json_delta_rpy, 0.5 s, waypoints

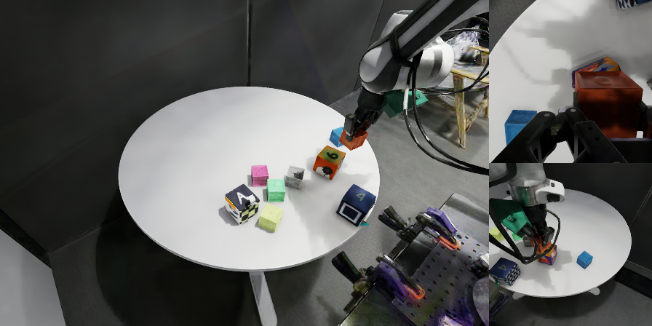R 486 -176 183, 4 1 -100, 15 99 2, 48. Camera 218 488 676, 55 -45 -70, -62 -78 1

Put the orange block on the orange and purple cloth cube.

{"arm": {"position": {"x": 41.0, "y": 18.0, "z": -50.4}, "rotation": {"roll": -0.6, "pitch": 2.1, "yaw": -0.8}, "grip": 0.08}}
